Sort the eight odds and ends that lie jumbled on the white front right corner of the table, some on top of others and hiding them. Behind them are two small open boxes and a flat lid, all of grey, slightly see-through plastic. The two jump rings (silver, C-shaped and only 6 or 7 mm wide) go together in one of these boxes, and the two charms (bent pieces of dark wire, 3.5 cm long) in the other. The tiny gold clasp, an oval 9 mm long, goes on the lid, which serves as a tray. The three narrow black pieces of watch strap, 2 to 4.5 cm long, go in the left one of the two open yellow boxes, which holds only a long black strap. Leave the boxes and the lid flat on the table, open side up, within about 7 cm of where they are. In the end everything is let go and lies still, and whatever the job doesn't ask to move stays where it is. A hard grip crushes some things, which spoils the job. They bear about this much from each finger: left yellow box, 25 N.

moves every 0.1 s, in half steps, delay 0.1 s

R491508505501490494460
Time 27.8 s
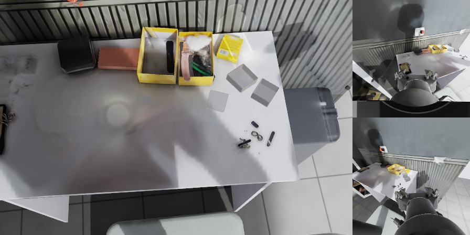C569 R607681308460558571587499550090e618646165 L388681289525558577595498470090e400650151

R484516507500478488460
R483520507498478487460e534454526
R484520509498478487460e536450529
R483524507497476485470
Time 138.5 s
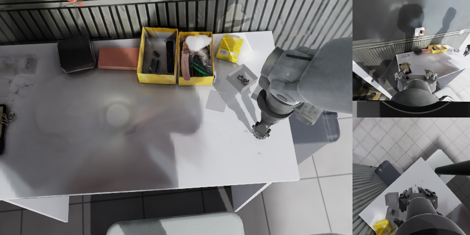C569 R555725326500600500443500418027e578570287 L388681289525558577595498470090e400650151

hold
hold
hold
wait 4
R500504500500500500487
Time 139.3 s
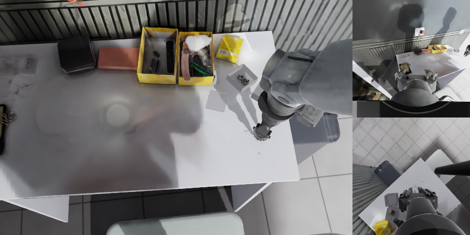C569 R555725326500600500442500418027e579570287 L388681289525558577595498470090e400650151

R500506498500500500487
R503510496500502500491
R503512494
R503512494498502500500
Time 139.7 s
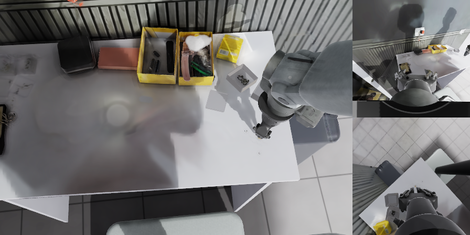C569 R556726326500600501442501419015e579570287 L388681289525558577595498470090e400650151

R501512494
R502510498500502500500
R500508498
R501510496
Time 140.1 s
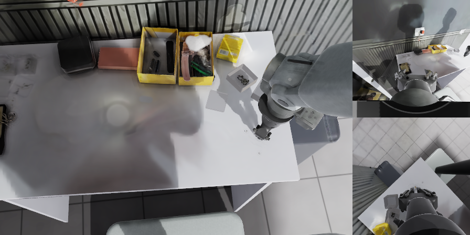C569 R556728326500600501441501419015e579571288 L388681289525558577595498470090e400650151

R501512496
R501508496
R500504498
hold
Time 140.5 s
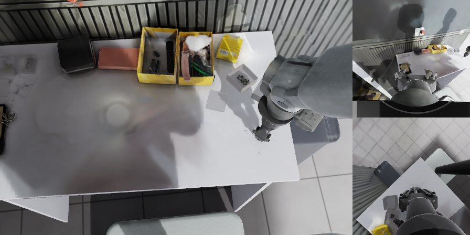C569 R556729325500600501441501419015e579572289 L388681289525558577595498470090e400650151

hold
R500504500498500500495
R500504500498500500495
R498504498500500500493
R497504495500500500494
R497496495498500502495
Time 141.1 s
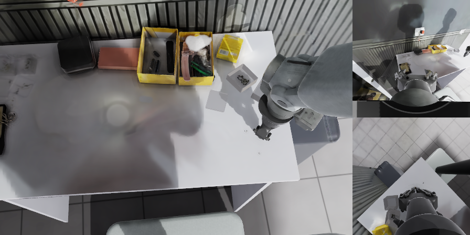C569 R556730326501600501440501420005e579572289 L388681289525558577595498470090e400650151

R499488496
R501476504
R503470505
R503480505502500498504
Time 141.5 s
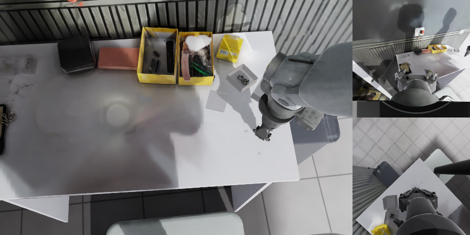C569 R556727325500600499440499420003e579571288 L388681289525558577595498470090e400650151

R503492505
R502496502
R501496504
R501498504
R501498504
R501498504
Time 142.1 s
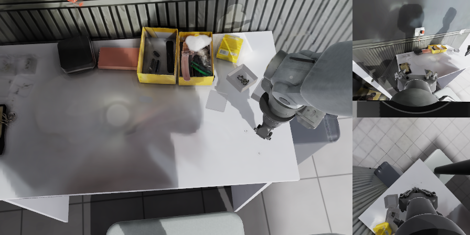C569 R556726325500600499440500420003e579570287 L388681289525558577595498470090e400650151

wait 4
R490498508
R483498517
R478500521
R479502517
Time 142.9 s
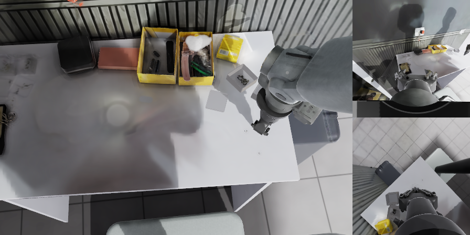C569 R554725328500600500440501420003e578570287 L388681289525558577595498470090e400650151

R477502516
R481504513
R481504513500502502500
R481502513
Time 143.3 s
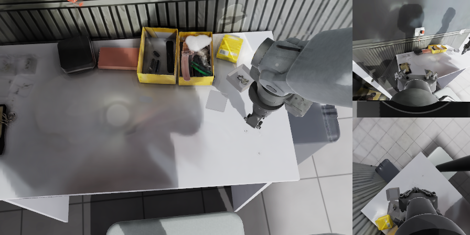C569 R550725332500600500440501420003e575571290 L388681289525558577595498470090e400650151

R479502517
R476502518
R476502518
R476502518
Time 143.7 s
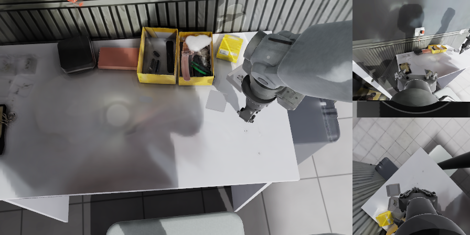C569 R546724336500600501439500420003e573573291 L388681289525558577595498470090e400650151

R479502517
R479502517498502500500
R479502517
R476504518
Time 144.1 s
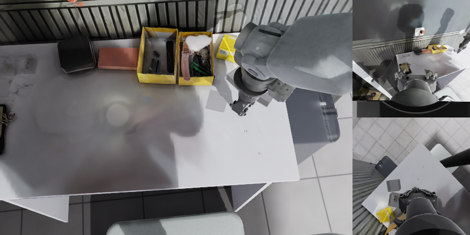C569 R542724340500600500439500421003e570574293 L388681289525558577595498470090e400650151

R477504516
R477502516
R477502516
R479502517
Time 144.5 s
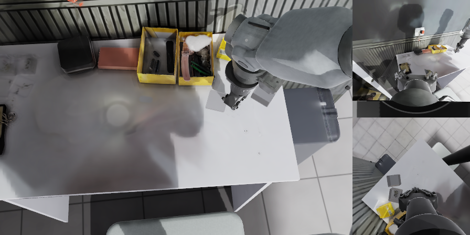C569 R538724344500600500439500421003e566576295 L388681289525558577595498470090e400650151

R486504508
R486504508
R486504508
R484502511500502500500
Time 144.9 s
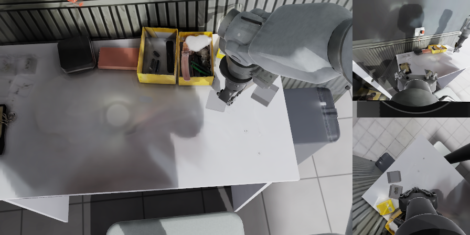C569 R535724347500600500439500421003e564577296 L388681289525558577595498470090e400650151

R486504508
R486504508e501512508
R489504506e503512509
R491504505
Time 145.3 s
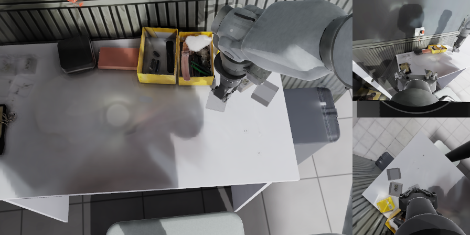C569 R533724349501600501438501422003e563578298 L388681289525558577595498470090e400650151

R495506503
R495506503
R493508503
R493508503
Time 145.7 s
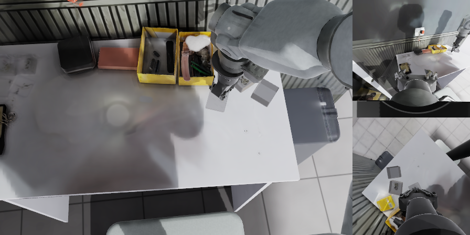C569 R532724350500600501438501422003e563580298 L388681289525558577595498470090e400650151

R493508503
R491508503
R492508501
R494510499
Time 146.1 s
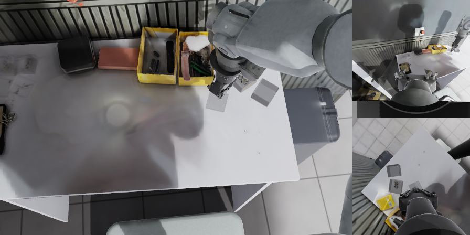C569 R530725352500600501438501422003e562581299 L388681289525558577595498470090e400650151

R496512497
R498512498
R498512500
R498512500
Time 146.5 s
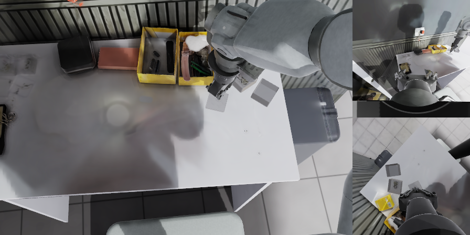C569 R530727352500600500438501422003e561582300 L388681289525558577595498470090e400650151

R498510500
R498506498
R498504498
R498504498
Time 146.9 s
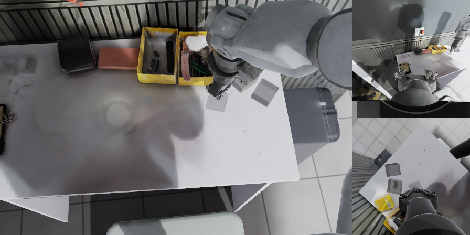C569 R530728352500600500438501422003e561583301 L388681289525558577595498470090e400650151

R498504498
R498504498
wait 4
R498500500500500500514
R500500500500500500513
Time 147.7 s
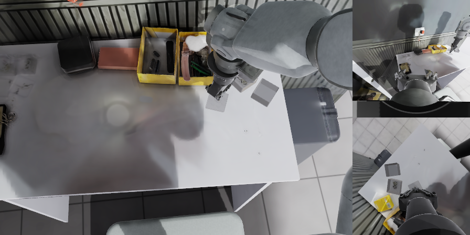C569 R530728352500600500438500422004e561583301 L388681289525558577595498470090e400650151

R500500500500500500510
hold
hold
hold
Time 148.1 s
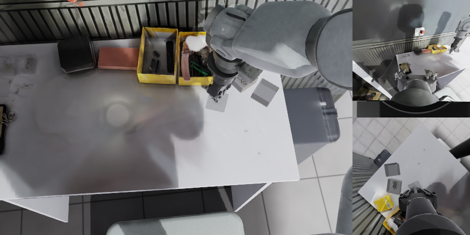C569 R529728352500600500438500422015e561583301 L388681289525558577595498470090e400650151

hold
R505490495
R508480489
R507480493
R512488488
R518492479
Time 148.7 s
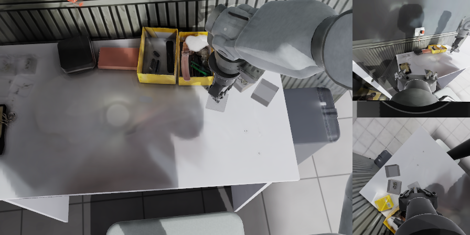C569 R530726350500600500438500421015e562581299 L388681289525558577595498470090e400650151

R517494483
R515494484
R518496481
R520498477500502500500
